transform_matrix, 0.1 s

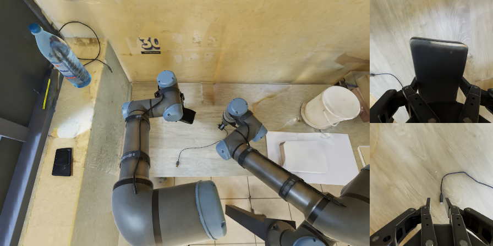R 560 15 69, 12 -7 -99, -83 54 -14, 31. L 567 279 126, -4 -17 -98, 98 -18 -1, 80. Camera 203 238 991, 34 1 -94, 11 -99 3
right matrix: -0.543 -0.831 0.121 0.560 -0.840 0.538 -0.074 0.015 -0.004 -0.141 -0.990 0.069; gripper: 0.031
left matrix: 0.181 0.983 -0.039 0.567 0.967 -0.185 -0.175 0.279 -0.179 -0.006 -0.984 0.126; gripper: 0.080

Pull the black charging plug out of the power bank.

right matrix: -0.543 -0.831 0.121 0.567 -0.839 0.538 -0.074 -0.010 -0.004 -0.141 -0.990 0.099; gripper: 0.032
left matrix: -0.006 1.000 -0.005 0.543 0.984 0.005 -0.179 0.304 -0.179 -0.006 -0.984 0.157; gripper: 0.040
